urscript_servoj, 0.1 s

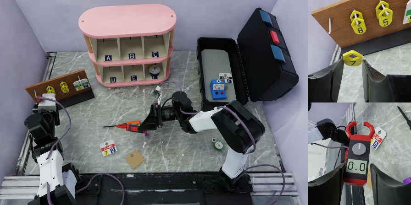R joints 36 103 39 46 -55 43, 211 45 126, -5 99 -16, 55 -11 -83, 38. L joints 28 44 13 15 12 19, 281 424 149, 94 26 -22, 20 -94 -26, 27. Camera -185 13 961, 52 -3 -85, -2 -100 2
servoj([0.6347, 1.7932, 0.6726, 0.8096, -0.9661, 0.7489]) # right
rq_move(145) # right
servoj([0.4848, 0.7698, 0.2296, 0.2691, 0.2034, 0.3230]) # left
rq_move(174) # left

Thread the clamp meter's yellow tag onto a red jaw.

rq_move(255) # right
servoj([0.2265, 0.6129, 0.2957, -0.2257, 0.0589, 0.5784]) # left
rq_move(255) # left
